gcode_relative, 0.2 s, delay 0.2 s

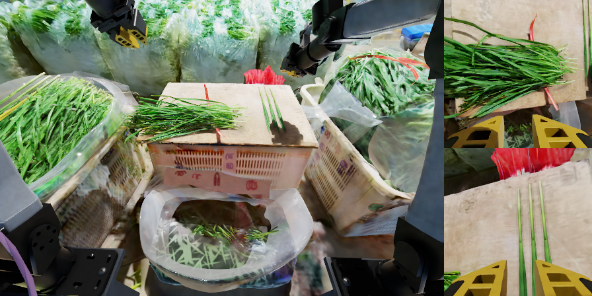R 572 -204 164, 71 26 -66, -1 -93 -37, 17. L 432 224 282, 43 -32 -84, -3 -94 34, 17. Camera -73 -1 404, 72 2 -69, 4 -100 0

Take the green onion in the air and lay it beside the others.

M2
